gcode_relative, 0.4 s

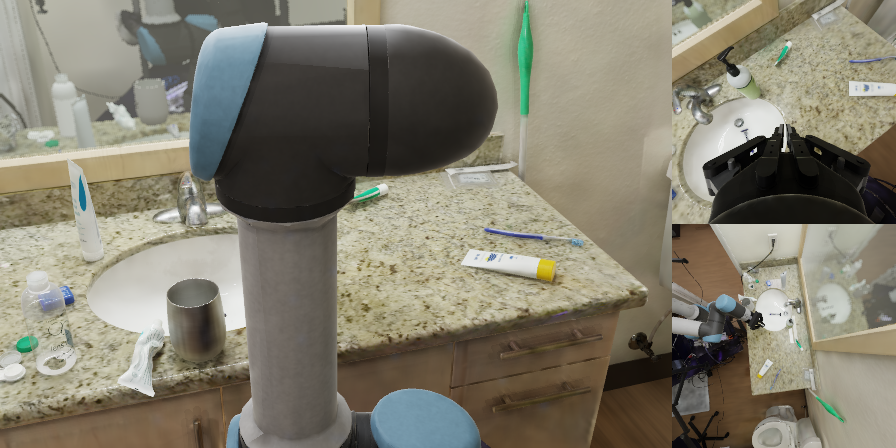R 312 443 196, 37 23 -90, 39 -92 -7, 6. Camera -489 -312 733, 65 58 -49, 67 -74 0

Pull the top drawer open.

G91 G1 X37.4 Y-101.4 Z-18.7 A5.2 B5.3 C-13.0 S44.5
